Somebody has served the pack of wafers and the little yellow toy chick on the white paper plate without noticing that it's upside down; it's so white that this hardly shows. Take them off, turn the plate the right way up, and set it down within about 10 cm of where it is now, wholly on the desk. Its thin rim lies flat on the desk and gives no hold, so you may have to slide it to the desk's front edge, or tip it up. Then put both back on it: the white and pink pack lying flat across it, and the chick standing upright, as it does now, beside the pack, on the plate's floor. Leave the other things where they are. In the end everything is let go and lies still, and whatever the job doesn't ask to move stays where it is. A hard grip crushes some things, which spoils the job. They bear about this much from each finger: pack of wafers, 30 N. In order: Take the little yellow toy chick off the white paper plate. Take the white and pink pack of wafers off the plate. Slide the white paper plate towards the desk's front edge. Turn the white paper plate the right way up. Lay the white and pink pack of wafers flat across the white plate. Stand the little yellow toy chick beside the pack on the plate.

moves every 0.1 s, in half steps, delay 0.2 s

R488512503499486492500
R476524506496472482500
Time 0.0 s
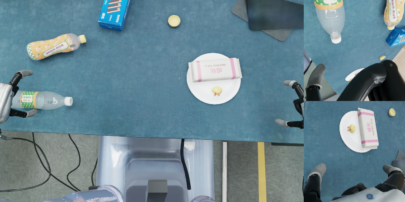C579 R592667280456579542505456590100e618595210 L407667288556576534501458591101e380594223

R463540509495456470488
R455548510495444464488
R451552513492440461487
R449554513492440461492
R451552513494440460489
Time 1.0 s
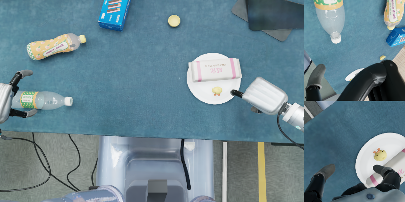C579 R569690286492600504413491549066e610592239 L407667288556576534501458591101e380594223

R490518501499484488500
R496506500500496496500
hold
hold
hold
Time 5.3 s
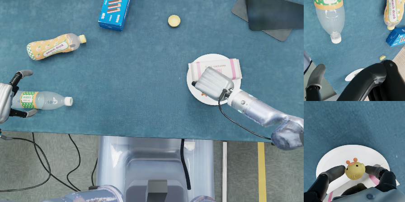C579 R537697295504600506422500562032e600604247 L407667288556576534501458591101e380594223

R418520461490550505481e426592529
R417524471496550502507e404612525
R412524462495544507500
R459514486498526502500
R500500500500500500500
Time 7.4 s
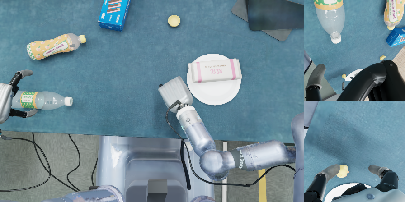C579 R513695288502600501451501587053e583625251 L407667288556576534501458591101e380594223

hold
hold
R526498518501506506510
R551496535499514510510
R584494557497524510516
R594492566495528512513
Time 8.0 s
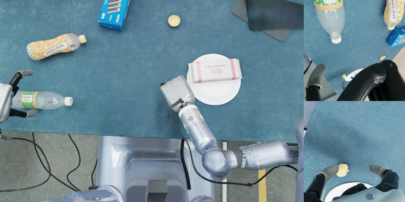C579 R518694291498600500455499589059e587622249 L407667288556576534501458591101e380594223

R605492571497528512517
R603492569497528514514
R603492567495528512518
R601492567495528512513
R584494557497522512513
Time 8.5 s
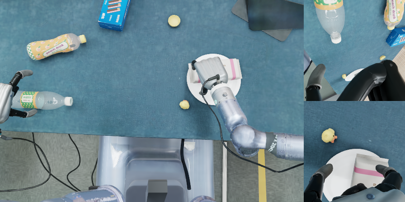C579 R542692308484599498479499598084e599613245 L407667288556576534501458591101e380594223

R568496544497518508509
R536498521498510504506e506480503
R515498507
hold
hold
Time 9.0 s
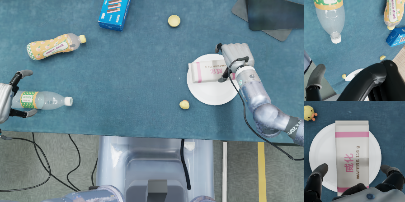C579 R555691317477597499492500600093e603608243 L407667288556576534501458591101e380594223

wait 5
R500526498
R500552496
R499558492
R499546494
R500524498498498500460
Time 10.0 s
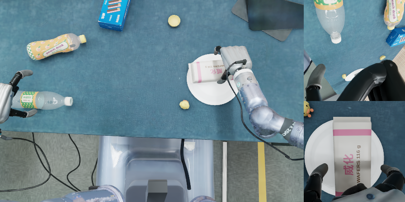C579 R555699317477597499492499600093e602612242 L407667288556576534501458591101e380594223

R500510496498498500460
R500502500500500500479
R500502500500500500483
R500502500500500500483
R500502500500500500483
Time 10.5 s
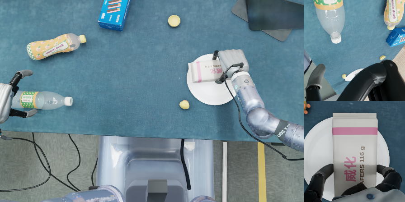C579 R555701317477597498491500600073e601614242 L407667288556576534501458591101e380594223

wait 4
R478476500
R456452500500496500490
R408456502500488502490
R378474505500486500490
R356490501500484502490
R356496501500482502490
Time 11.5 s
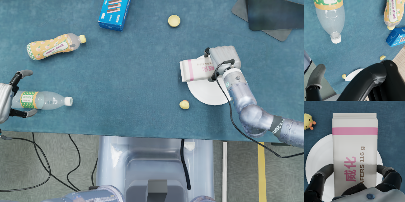C579 R540695317478598496486501599073e595613249 L407667288556576534501458591101e380594223

R362508503500482502490
R362516503502482502490
R384518501500484500490e411514532
R401516499500486500490e422504525
R450508503502492500490
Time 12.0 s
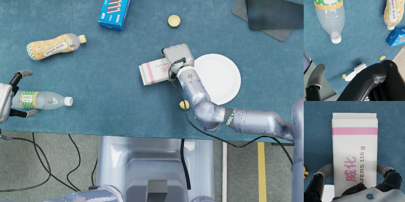C579 R505698317478597493470500595073e576618259 L407667288556576534501458591101e380594223

R482502498
hold
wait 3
R500518502
R500538502
R502540496
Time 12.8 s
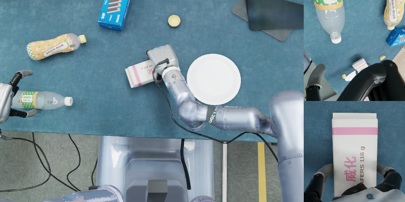C579 R499700318478597493467499595073e567620261 L407667288556576534501458591101e380594223

R500530496
R500516498498500500529
R500506498498500500529e492496505
R500502498500500500518e495494507
R502500500500500498505
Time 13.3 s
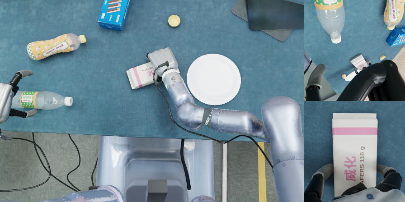C579 R499706317477597492467500595090e566623259 L407667288556576534501458591101e380594223

hold
hold
hold
hold
hold
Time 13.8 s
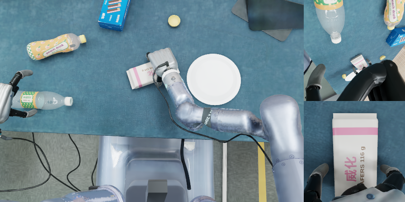C579 R499706317478597492467500595092e566620261 L407667288556576534501458591101e380594223

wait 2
R500464500
R502426500
R552436517490528505493
R601468529477552508493
R630492534470564507487
R628498532471564509488
R628502532471564509485
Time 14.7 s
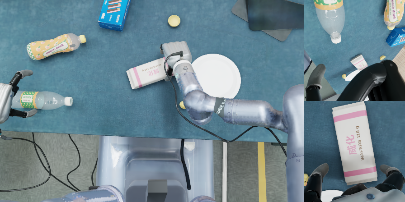C579 R515695321471595486496513599083e572612264 L407667288556576534501458591101e380594223

R630502534471566509489
R605500529477554508490
R580500523483542508494
R539500512490522505500
R511498505498506502500
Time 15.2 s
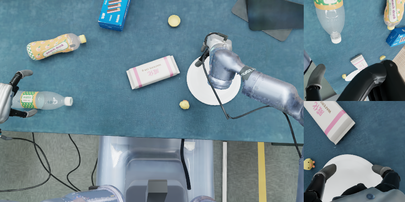C579 R544696328457589482541536584062e577607264 L407667288556576534501458591101e380594223

R496500500
hold
hold
hold
R500526500
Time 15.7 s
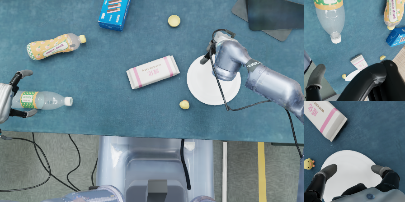C579 R545696328456588483543538582062e577607264 L407667288556576534501458591101e380594223

R500550500
R502546478
R506528461
R515512440
R520504430
R525502419
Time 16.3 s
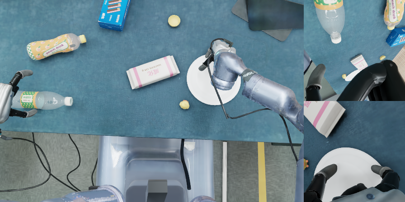C579 R546704322455588484543537582062e580611261 L407667288556576534501458591101e380594223

R526502415
R526502411
R526504411
R524504413
R524504411
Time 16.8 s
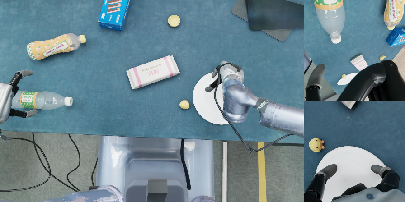C579 R551704301455588484543537583062e592612253 L407667288556576534501458591101e380594223

R524502413
R522502416
R518502436
R514504453
R514470481500506504500
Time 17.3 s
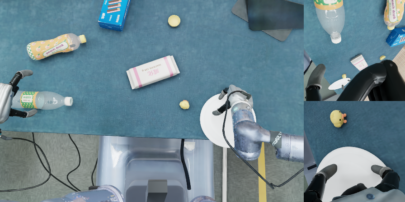C579 R556704282455588484542537583062e601613243 L407667288556576534501458591101e380594223

R516438501501512508500
R546448498508536523500
R574476475511556537500
R582492456508562539495
R569490462510560541495
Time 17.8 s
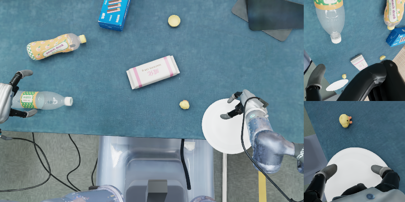C579 R566695278439579501556542572062e609608229 L407667288556576534501458591101e380594223

R550492453510560543500
R537494446508558545500
R517494442506556548500e487476381
R510496439506556548500e475478386
R498498432505554550500
